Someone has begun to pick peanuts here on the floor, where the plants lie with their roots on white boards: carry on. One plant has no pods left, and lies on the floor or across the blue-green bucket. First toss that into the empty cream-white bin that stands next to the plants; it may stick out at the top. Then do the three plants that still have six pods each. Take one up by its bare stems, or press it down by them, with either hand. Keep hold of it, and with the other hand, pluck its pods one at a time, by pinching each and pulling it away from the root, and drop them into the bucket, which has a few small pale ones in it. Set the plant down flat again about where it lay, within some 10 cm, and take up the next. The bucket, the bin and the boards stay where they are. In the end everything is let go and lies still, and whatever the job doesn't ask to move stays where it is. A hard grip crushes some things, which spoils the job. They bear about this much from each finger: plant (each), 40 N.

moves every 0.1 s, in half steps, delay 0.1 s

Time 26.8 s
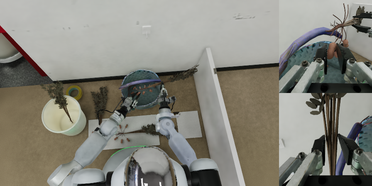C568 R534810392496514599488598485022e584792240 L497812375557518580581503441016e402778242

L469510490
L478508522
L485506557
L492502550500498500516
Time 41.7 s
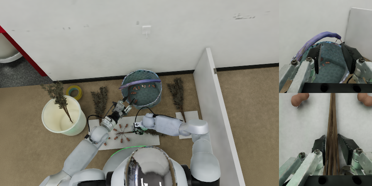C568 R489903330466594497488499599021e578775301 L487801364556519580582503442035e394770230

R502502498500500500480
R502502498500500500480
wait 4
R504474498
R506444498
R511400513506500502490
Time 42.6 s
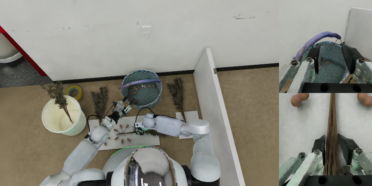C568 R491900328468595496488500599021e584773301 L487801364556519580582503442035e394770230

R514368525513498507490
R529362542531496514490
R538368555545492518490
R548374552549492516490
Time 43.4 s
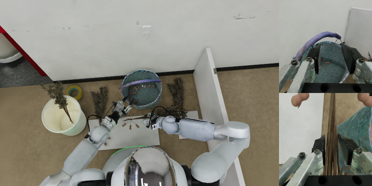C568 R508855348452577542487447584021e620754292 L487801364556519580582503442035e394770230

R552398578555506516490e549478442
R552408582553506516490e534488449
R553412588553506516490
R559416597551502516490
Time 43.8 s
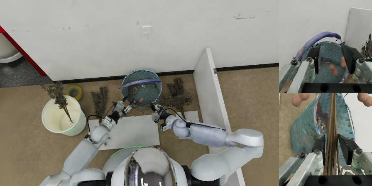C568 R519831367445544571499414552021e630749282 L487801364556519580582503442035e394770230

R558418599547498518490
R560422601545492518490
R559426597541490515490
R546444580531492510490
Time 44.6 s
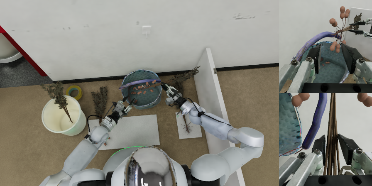C568 R533811391433503575512402514021e629749283 L487801364556519580582503442035e394770230

R496494504
R496492504
R496492504
R498494504
R498496502
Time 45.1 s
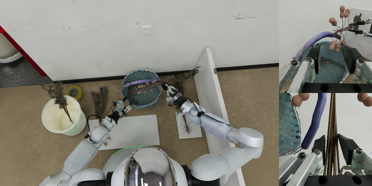C568 R533811391434502575512402514021e629750283 L487801364556519580582503442035e394770230

R498496502
R500496502
hold
hold
hold
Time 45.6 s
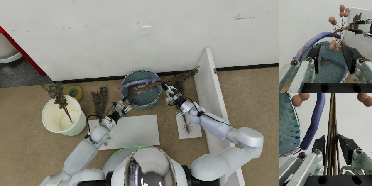C568 R533810392433502575513402514021e629750283 L487801364556519580582503442035e394770230

hold
L520484522
L541466543
L555454561504500496500
L559460567
L547486562
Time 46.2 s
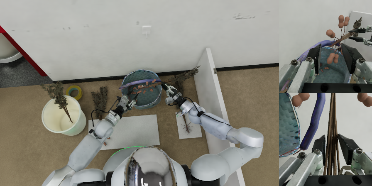C568 R533810392433502575513402514021e629750283 L495796372556519580581502442035e399775237

L536498553
L518506529500500502465
L507502511500500500465
L502500504502500500476
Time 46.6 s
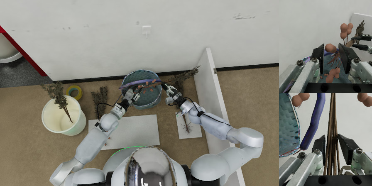C568 R533810392434502575513402514021e629750283 L501795380556519580581503442018e405780245

L502500502500500500483
L502500502500500500483
L502500502500500500483
L494492500
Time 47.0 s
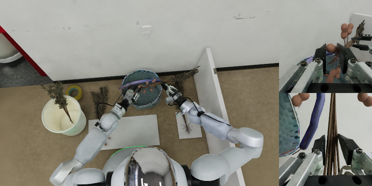C568 R533810392434502575513402514021e629750283 L501795381557519580581503442018e405780245

L484486495
L478480494
R502504502 L474478496
R504504502 L465474507
L457474517500500500485
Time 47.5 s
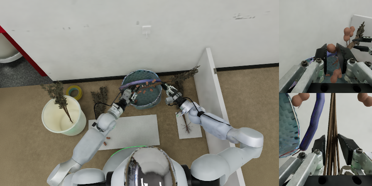C568 R533810392433502575513402514021e629750283 L497792380557519580581503442016e402778245

L469484516502500500515
L485498509502500502515
L498506502500500502512
hold
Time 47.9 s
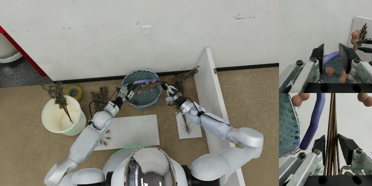C568 R533810392433502575513402514021e629750283 L492789382557518580581503442027e400776245

hold
hold
hold
hold
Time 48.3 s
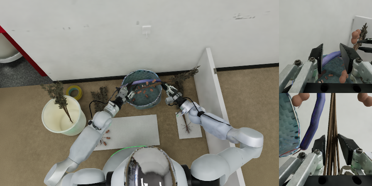C568 R533810392433502575513402514021e629750283 L492790382557518580581503442029e400776245

L529502492500500500507
L557502484500500500507
L587498487498502498505
L593498497
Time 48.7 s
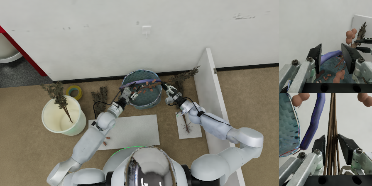C568 R533810392433502575513402514021e629750283 L501791381556520580582504442035e404779247

L571498518
L548506530
L518506525500498500465
L507502509500500498465
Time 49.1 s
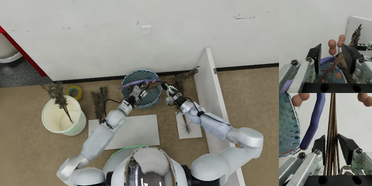C568 R533810392433502575513402514021e629750283 L511791385556519580582503442025e411783252

L502500500500500500476
L500500500500500500488
L500498500500500500488
L500498500500500500488
L500488502
L498476502
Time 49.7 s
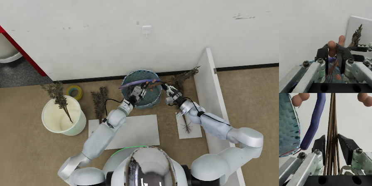C568 R533810392433502575513402514021e629750283 L512791385556520580581503442013e412783253

L498466504
L498462504
L459468507
L423478506
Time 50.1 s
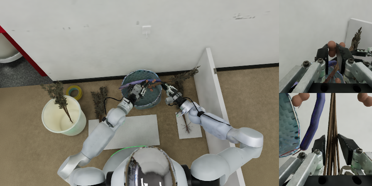C568 R533810392433502575513402514021e629750283 L511786385557519580581503442013e411783253

L415486511e462478475
L437490505e474486478
L468500499500500498518
L488506499500500500518
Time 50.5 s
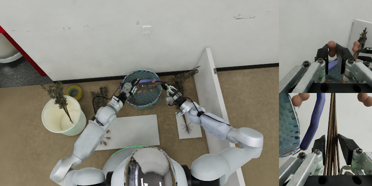C568 R533810392433502575513402514021e629750283 L497783387557519580581503442014e405779250

L498510498498500500515
L500506498498500500505
L500506498
L500504498
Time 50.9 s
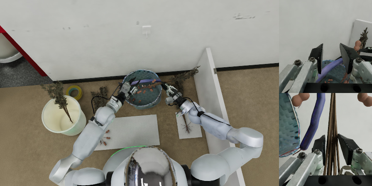C568 R533810392433502575513402514021e629750283 L496784387557519580581503442029e404779250

hold
hold
hold
hold
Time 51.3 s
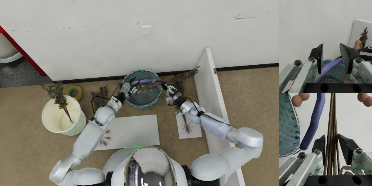C568 R533810392433502575513402514021e629750283 L497784386557519580581503442029e405779250

L524510498500500500507
L547520494502500500507
L585532487500500500505
L607540486
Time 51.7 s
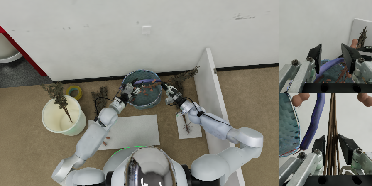C568 R533810392433502575513402514021e629750283 L502787386556519581582504443035e408781251

L603536496
L579526514
L548514532
L535506535
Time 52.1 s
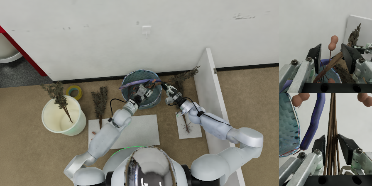C568 R533810392433502575513402514021e629750283 L520794386556520580582503442035e419787255

L514500525502500500465
L505496510502500500465
L502498502502500500476
L502496502502500500484
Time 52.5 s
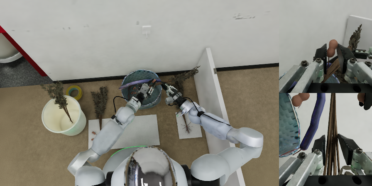C568 R533810392433502575513402514021e629750283 L523795390556519580582503442017e423787259

L502496502502500500484
L502496502502500500484
L508490505
L515482509
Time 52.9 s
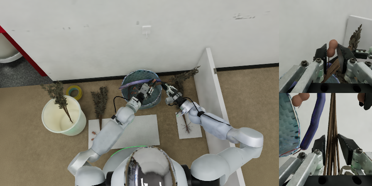C568 R533810392434502575513402514021e629750283 L523795390556519581582503442017e423787259

L519476510
R496500496 L521474510
R496500498 L465484491
L410488473
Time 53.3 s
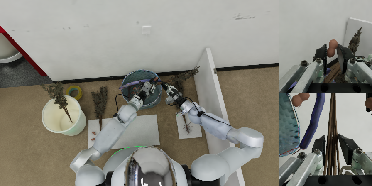C568 R533810392434502575513402514021e629750283 L524790391557518580581503442017e421786258

L362500465
L357506459
L370540470498500500488
L389572481500500500488
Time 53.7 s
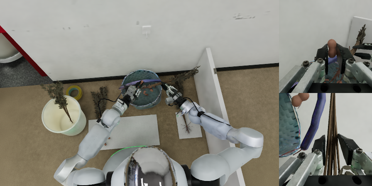C568 R533810392433502575513402514021e629750283 L498792384557517580581503441014e407781248

L422588494498498502488
L450586502
L480548502498500502518
L494526500498500502518
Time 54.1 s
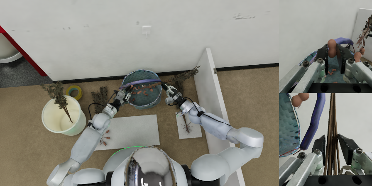C568 R533810392433502575513402514021e629750283 L487805384556518580581503442014e403778243

L502506498500500500514e510508495
L502502498500500500505e508508495
hold
hold
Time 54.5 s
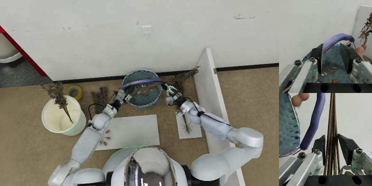C568 R533810392433502575513402514021e629750283 L487807384556519580582503442029e404779243

hold
hold
L498506478500500500507
L495508458500500498507
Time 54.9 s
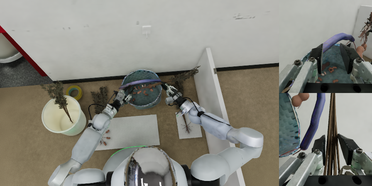C568 R533810392433502575513402514021e629750283 L487807383556519581582503442030e404779242

L519514443498500500505
L541514439
L559510467
L560512497
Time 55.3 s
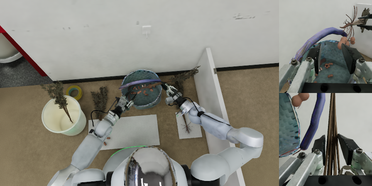C568 R533810392433502575513402514021e629750283 L491809374556519581582503443036e403779236

L542508523
L528508532
L512504523502500500465
L505500508502502500465
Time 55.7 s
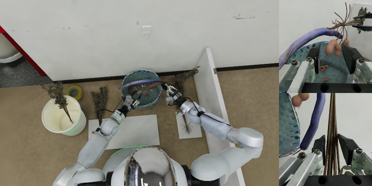C568 R533810392433502575513402514021e629750283 L499811377556519580582503442030e409782239

L502502500500500500475
L500500500500500500483
L500500500500500500483
L500500500500500500483
L490502497
L481506492
